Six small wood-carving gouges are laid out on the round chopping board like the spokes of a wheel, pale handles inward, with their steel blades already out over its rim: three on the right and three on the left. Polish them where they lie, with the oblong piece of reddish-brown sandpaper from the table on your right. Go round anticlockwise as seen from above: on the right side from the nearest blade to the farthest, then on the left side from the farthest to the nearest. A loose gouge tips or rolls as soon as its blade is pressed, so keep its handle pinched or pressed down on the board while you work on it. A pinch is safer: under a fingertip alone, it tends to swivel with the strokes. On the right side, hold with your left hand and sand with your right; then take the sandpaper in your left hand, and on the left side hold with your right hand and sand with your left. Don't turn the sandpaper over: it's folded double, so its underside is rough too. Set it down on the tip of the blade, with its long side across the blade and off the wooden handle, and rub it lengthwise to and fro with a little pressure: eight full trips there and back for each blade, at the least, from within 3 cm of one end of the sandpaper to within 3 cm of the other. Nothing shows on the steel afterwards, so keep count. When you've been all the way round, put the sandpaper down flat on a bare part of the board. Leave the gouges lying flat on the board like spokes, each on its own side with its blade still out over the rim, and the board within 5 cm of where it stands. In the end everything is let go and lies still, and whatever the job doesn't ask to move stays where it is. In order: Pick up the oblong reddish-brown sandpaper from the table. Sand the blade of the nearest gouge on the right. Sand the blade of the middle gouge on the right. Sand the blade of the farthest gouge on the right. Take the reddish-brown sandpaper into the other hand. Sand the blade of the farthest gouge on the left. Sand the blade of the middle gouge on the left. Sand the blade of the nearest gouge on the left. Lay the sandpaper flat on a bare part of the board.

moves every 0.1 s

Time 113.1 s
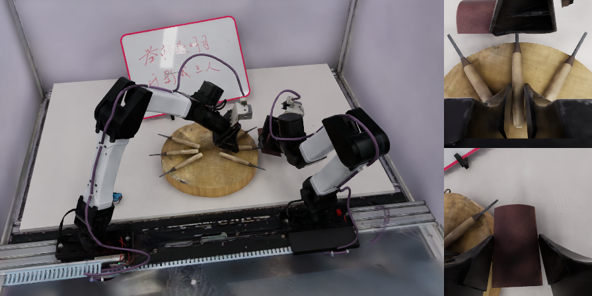C544 R538742520482537591595532506066 L516749505577564503507496400015

R488480519509495503490 L472552470485499518490
R490493501502495502490 L472552470485499518490
R493508489495496501490 L472552470485499518490
R495509489495497501490 L472552470485499518490
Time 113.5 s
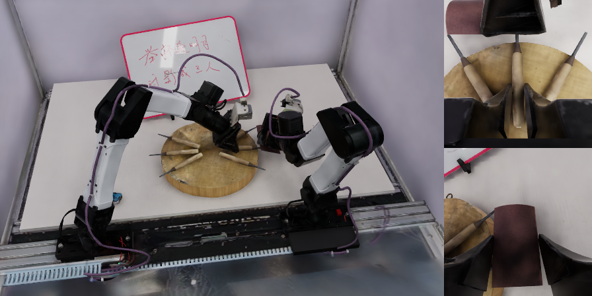C544 R538742522481536591594532507066 L516749505577564503507496400015

R499513477491498499490 L472552470485499518490
R503516466488499498490 L472552470485499518490
R507521454484499496490 L472552470485499518490
R508523462485500496490 L472552470485499518490
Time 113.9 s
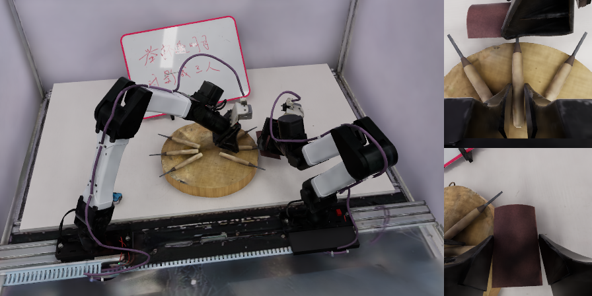C544 R537742514479540589594533507066 L516749505577564503507496400015

R508516461485501495490 L472552470485498518490
R507508458484501495490 L472552470485499518490
R506506461485500495490 L472552470485499518490
R503487476490494497490 L472552470485499518490
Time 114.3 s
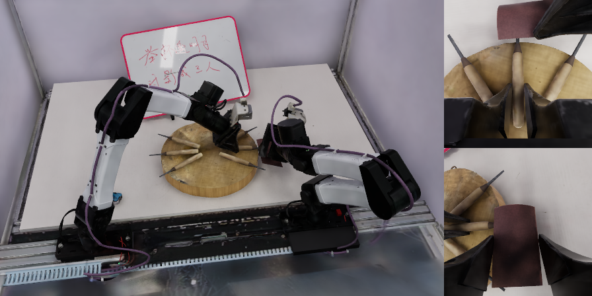C544 R537741504478546586594533507066 L516749505577564503507496400015

R501468495496491497490 L472552470485498518490
R499472503499493499490 L472552470485498518490
R495479505503495501490 L472552470485498518490
R494497502502498501490 L472552470485498518490
